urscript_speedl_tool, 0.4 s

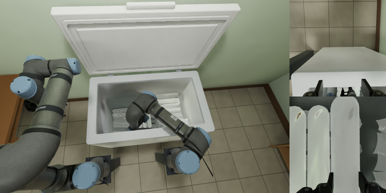R 10 1545 393, 13 99 3, -99 13 -9, 42. L -434 778 228, 0 100 0, -10 0 99, 64. Camera 1688, 5 92 39, 100 -5 0

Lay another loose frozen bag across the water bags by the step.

speedl(in_tool([-0.002, 0.002, 0.027, 0.00, 0.00, 0.00]), a=5) # right
rq_move(246) # right
speedl(in_tool([0.000, 0.000, 0.000, 0.00, 0.00, 0.00]), a=5) # left
rq_move(69) # left
